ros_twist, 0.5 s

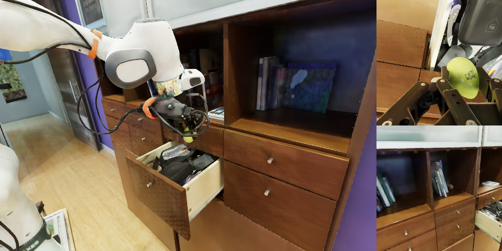R 501 -157 2, 31 11 -94, -37 93 -2, 40. Camera 177 -605 252, 55 75 -36, 79 -61 -7

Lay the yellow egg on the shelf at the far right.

twist: {linear: {x: 0.070, y: -0.112, z: 0.054}, angular: {x: 0.08, y: -0.22, z: -0.12}}
gripper: {position: 0.000}
